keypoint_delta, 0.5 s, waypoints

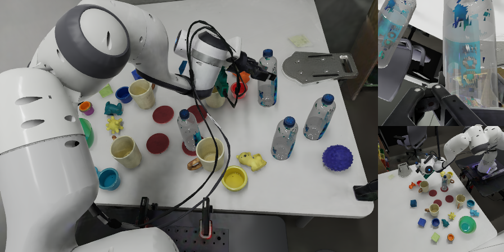R 166 681 634, 83 56 3, -23 30 92, 62. Camera 856, -14 83 54, 99 17 0

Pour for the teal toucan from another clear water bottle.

R418465506494509550492510453
